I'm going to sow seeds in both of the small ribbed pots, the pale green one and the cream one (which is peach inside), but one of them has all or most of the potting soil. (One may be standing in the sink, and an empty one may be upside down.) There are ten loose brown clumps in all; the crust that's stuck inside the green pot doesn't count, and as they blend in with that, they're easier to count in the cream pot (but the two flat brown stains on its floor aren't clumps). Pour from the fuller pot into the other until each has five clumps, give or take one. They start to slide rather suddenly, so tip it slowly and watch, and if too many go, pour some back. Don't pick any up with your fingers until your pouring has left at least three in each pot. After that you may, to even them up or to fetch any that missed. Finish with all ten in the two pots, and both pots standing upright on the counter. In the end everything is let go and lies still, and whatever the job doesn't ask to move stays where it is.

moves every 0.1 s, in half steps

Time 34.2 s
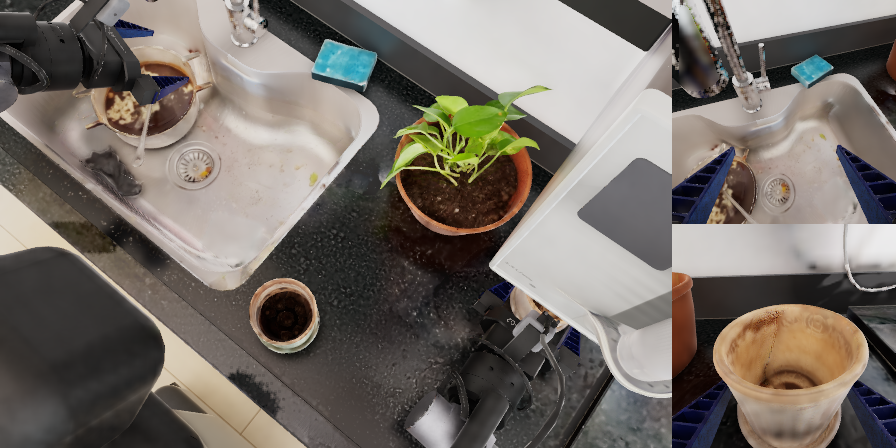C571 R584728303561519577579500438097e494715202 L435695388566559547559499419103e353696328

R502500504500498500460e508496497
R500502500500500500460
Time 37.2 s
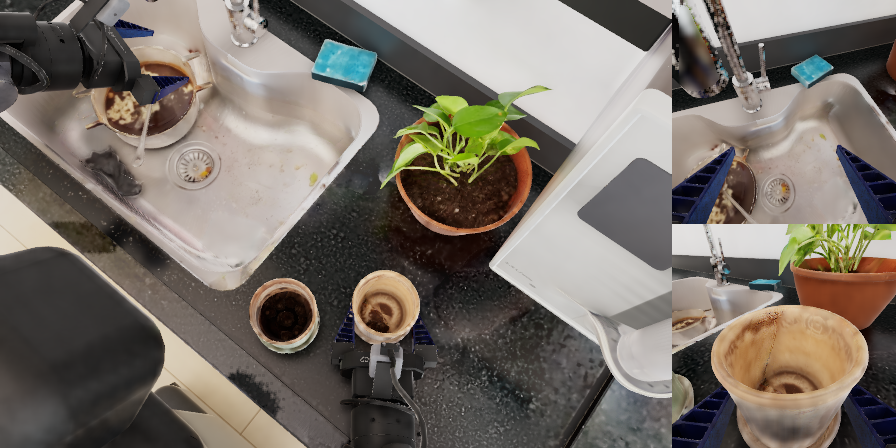C571 R518728299502519598600501498091e510683169 L435695388566559547559499419103e353696328

hold
hold
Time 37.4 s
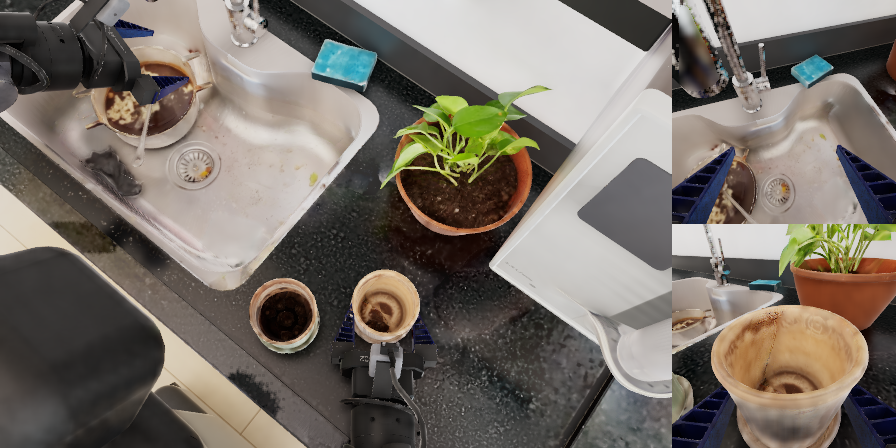C571 R518728299502519598600501498091e510683169 L435695388566559547559499419103e353696328

hold
hold
R500500500500500500514
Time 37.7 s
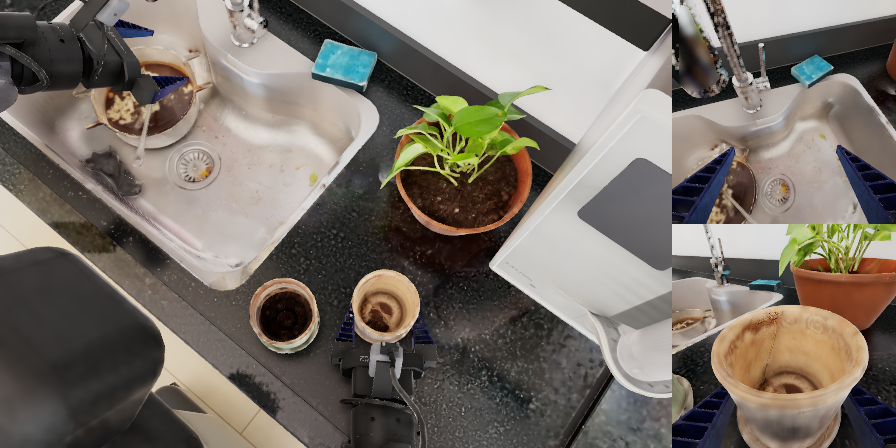C571 R518728299502519598600501498091e510683169 L435695388566559547559499419103e353696328

R500500500500500500513
R500500500500500500511
